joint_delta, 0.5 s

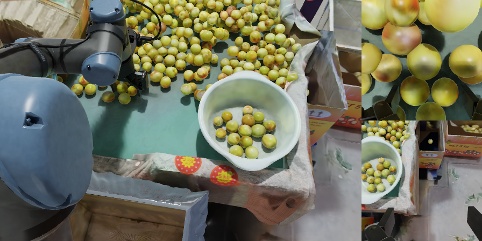R joints -72 -54 -113 -77 82 16, 372 -365 410, 46 0 -89, -1 -100 0, 88. L joints -86 -126 -92 -53 90 9, 664 216 12, 0 0 -100, -10 -99 0, 75. Camera 154 15 757, 49 3 -87, 8 -100 1

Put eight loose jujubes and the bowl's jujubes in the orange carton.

L501500500500500500457
